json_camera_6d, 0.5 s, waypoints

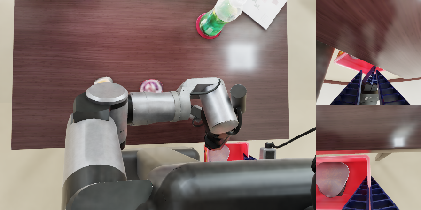R 302 173 959, -18 -47 87, 98 -2 19, 5. L 213 116 890, 24 40 89, 64 -75 17, 31. Camera 865, 18 -6 -98
{"right": {"position": [0.302, 0.173, 0.959], "rotation": [0.072, -0.883, -0.463, 0.982, -0.018, 0.189], "gripper": 0.005}, "left": {"position": [0.213, 0.116, 0.890], "rotation": [-0.733, -0.524, 0.435, 0.637, -0.753, 0.165], "gripper": 0.031}}

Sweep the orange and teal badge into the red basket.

{"right": {"position": [0.302, 0.173, 0.959], "rotation": [0.073, -0.884, -0.463, 0.982, -0.017, 0.189], "gripper": 0.000}, "left": {"position": [0.185, 0.102, 0.882], "rotation": [-0.734, -0.523, 0.434, 0.635, -0.755, 0.165], "gripper": 0.031}}
